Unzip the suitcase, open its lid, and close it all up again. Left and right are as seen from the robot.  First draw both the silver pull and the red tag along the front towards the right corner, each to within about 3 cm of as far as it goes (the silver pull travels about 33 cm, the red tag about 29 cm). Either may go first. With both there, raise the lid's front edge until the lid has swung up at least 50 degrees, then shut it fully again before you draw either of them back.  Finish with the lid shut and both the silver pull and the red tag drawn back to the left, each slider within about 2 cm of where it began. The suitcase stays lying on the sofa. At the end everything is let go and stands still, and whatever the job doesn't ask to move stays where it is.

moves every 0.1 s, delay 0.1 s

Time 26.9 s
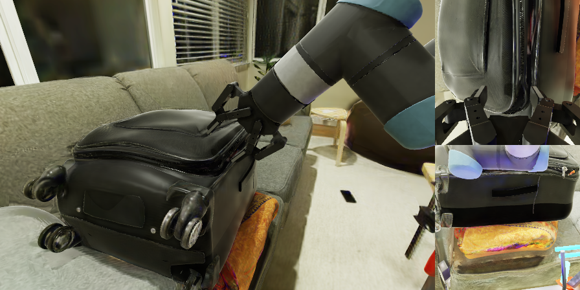C523 R500542346437571532563570467060

R499496499
R498497499
R498497499
R499497499
R499498499
R499498499
R499498499
hold
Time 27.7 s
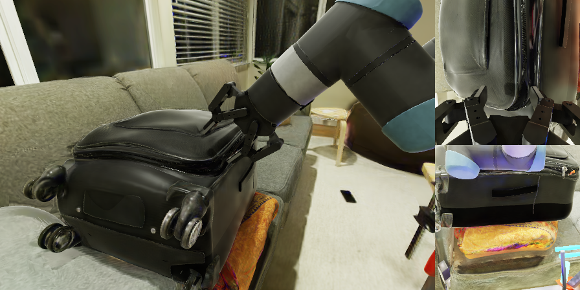C523 R499541345437570532562571467060

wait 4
R500502501
R499505502500499500500
R497510504
R496514505499498499500
R496513505
R496511504
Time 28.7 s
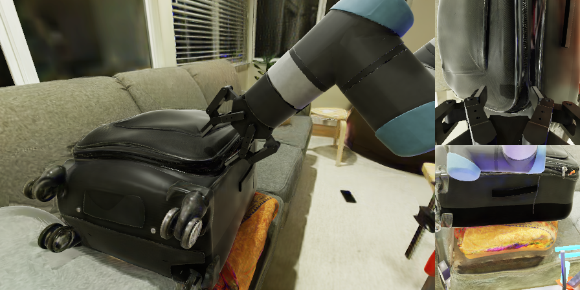C523 R498544347436571530563571468060

R495508504
R495507504
R494506504
R494507503
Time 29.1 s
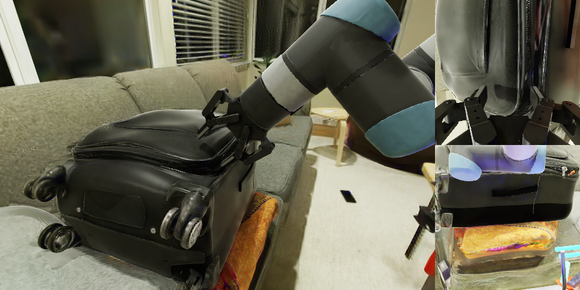C523 R496544348436571531563571469060

R494507503
R496507502
R498506502
R499505501
